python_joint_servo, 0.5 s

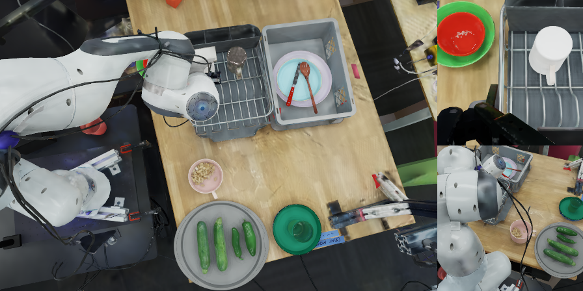R joints 54 3 -29 -140 60 142 66, 441 289 247, 1 57 -82, 100 -2 0, 88. Camera 442 -86 1114, 3 15 -99, 98 -18 0
arm.servo_j([0.937, 0.055, -0.508, -2.436, 1.054, 2.479, 1.147])
arm.gripper.move(0.088)

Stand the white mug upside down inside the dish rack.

arm.servo_j([0.939, 0.056, -0.510, -2.435, 1.054, 2.479, 1.148])
arm.gripper.move(0.089)
